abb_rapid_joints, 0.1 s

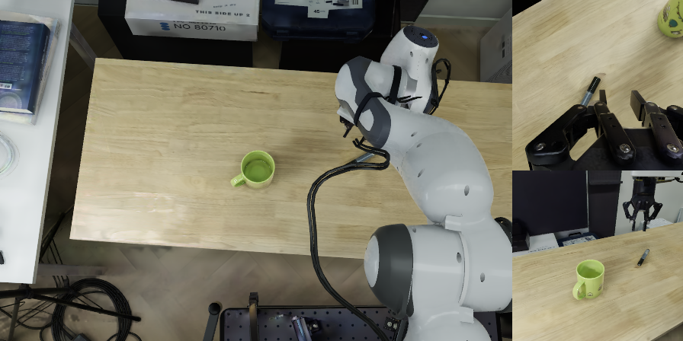R joints -6 38 1 -100 11 118 23, 573 -18 155, -31 21 -93, 58 81 -2, 37. Camera 261 226 1340, 19 0 -98, -2 -100 0
MoveAbsJ [-6.3,37.6,0.7,-99.7,10.5,117.7,23.5], vmax, fine, tool0;
g_MoveTo 36.9;

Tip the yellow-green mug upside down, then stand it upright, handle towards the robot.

MoveAbsJ [-2.9,29.5,2.1,-111.6,7.6,126.1,21.7], vmax, fine, tool0;
g_MoveTo 37.5;
